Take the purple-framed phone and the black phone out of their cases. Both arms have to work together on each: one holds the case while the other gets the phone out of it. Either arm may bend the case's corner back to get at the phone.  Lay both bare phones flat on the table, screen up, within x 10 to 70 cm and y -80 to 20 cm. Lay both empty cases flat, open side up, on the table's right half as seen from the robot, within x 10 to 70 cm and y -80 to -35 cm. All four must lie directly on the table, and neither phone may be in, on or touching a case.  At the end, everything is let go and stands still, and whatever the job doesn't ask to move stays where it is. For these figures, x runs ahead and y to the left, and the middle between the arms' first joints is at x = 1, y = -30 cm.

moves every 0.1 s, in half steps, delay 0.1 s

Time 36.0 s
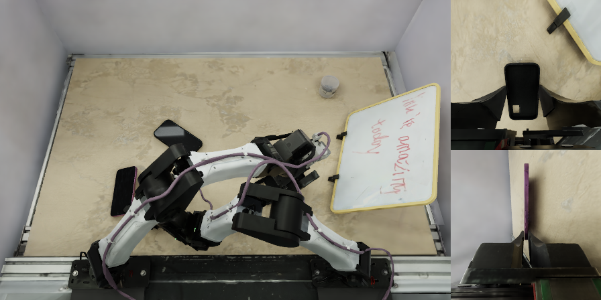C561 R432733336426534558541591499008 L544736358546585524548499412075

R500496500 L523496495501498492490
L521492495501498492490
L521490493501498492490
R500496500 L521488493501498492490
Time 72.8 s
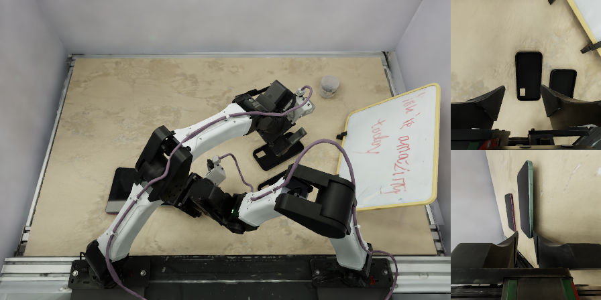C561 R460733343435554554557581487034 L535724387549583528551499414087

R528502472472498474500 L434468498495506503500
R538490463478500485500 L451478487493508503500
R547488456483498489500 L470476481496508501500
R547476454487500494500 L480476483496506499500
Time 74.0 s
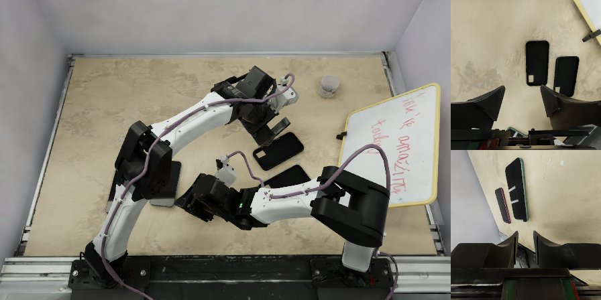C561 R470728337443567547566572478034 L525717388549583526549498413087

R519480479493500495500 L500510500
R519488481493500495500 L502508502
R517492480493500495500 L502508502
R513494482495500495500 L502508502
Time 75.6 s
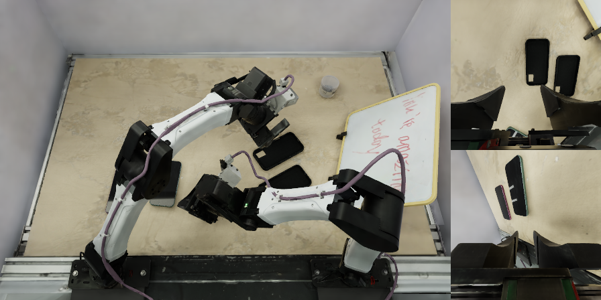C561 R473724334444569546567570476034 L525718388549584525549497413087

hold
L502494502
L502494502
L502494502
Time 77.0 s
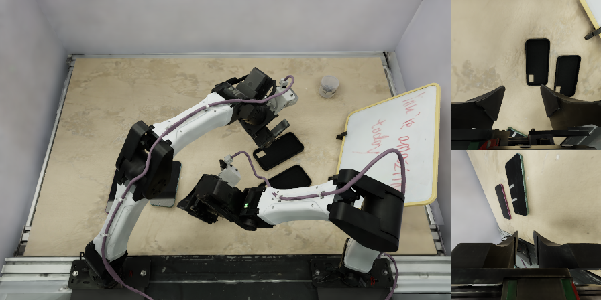C561 R472724333443569545567570477034 L525719388549584525549497413087

done
